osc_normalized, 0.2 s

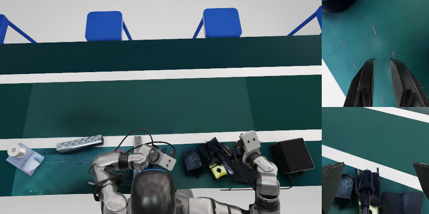R 229 -273 256, 72 34 -60, 38 -92 -6, 82. L 183 -19 41, -12 -36 -93, -88 47 -6, 18. Camera 44 -13 1075, 36 0 -93, -2 -100 -1

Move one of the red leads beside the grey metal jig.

[0.000, 0.000, 0.000, 0.000, 0.000, 0.000, -1.00, -0.023, -0.117, -0.016, -0.074, 0.084, 0.257, 0.58]
